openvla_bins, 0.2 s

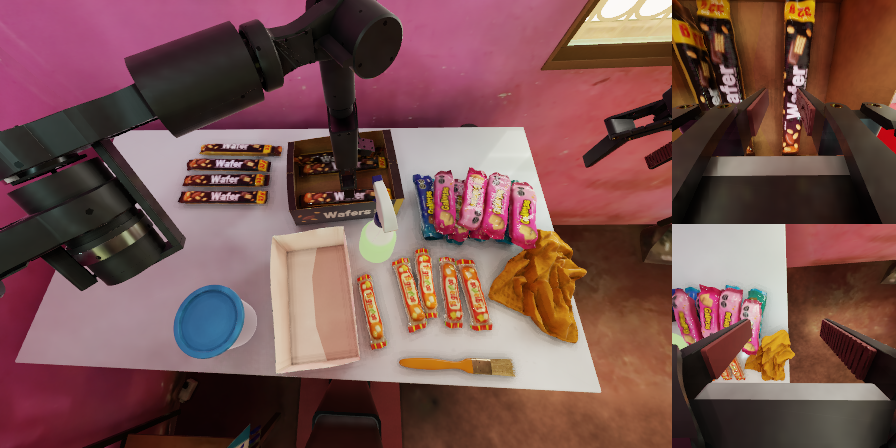R 461 -100 448, 7 36 93, 99 5 -9, 85. L 28 -89 629, 9 43 90, 8 90 -43, 36. Camera 582, -5 -39 -92

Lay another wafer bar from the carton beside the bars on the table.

128 128 128 128 128 128 254 126 126 128 128 128 128 107
